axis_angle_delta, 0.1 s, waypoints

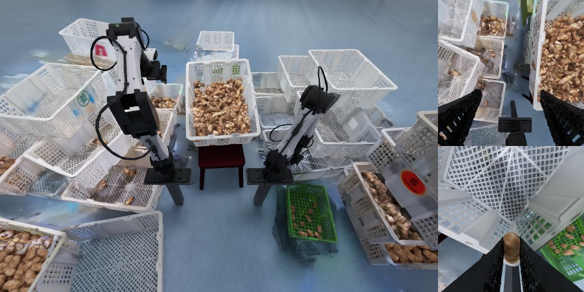R 158 -396 182, 6 -6 -100, -74 -67 -1, 23. L 276 275 619, 47 -2 -88, 1 -100 2, 94. Camera -404 7 1039, 62 -1 -78, 0 -100 1

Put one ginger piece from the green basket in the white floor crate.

right position: 3.0 -2.7 -0.5; rotation: -0.83 -0.41 -0.37 8.4; gripper: 1.8
left position: 0.0 0.0 0.0
